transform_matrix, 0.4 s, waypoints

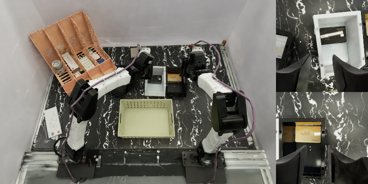R 445 -248 122, 76 5 -65, -3 -99 -11, 42. L 428 -25 126, 71 -18 -69, -14 -98 10, 41. Camera -196 -34 984, 51 5 -86, 3 -100 -4
right matrix: 0.651 -0.027 0.759 0.445 -0.099 -0.994 0.050 -0.248 0.753 -0.108 -0.650 0.122; gripper: 0.042
left matrix: 0.694 -0.145 0.705 0.428 -0.026 -0.984 -0.176 -0.025 0.719 0.104 -0.687 0.126; gripper: 0.041

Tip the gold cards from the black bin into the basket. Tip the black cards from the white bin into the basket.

right matrix: 0.650 -0.027 0.759 0.446 -0.100 -0.994 0.050 -0.248 0.753 -0.109 -0.649 0.122; gripper: 0.041
left matrix: 0.654 -0.032 0.756 0.442 0.056 -0.994 -0.091 -0.019 0.755 0.102 -0.648 0.121
